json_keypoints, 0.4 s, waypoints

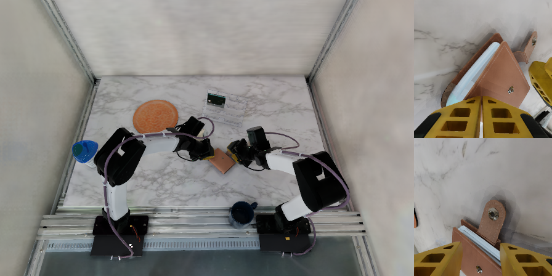R 294 -126 34, 41 54 -74, -49 -55 -68, 30. L 278 -40 32, 3 -63 -78, 9 -77 63, 0. Camera -173 -10 954, 51 -1 -86, -1 -100 1
{"right": {"points": [244.9, -190.3, 122.3, 306.5, -111.9, 51.0, 281.7, -139.3, 17.1]}, "left": {"points": [274.4, 35.0, 125.3, 278.6, -47.9, 38.1, 276.8, -32.4, 25.6]}}

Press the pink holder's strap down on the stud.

{"right": {"points": [252.7, -207.4, 118.2, 316.2, -130.4, 47.1, 292.3, -158.2, 13.2]}, "left": {"points": [276.4, 32.4, 125.0, 282.3, -50.7, 38.1, 280.7, -35.2, 25.5]}}
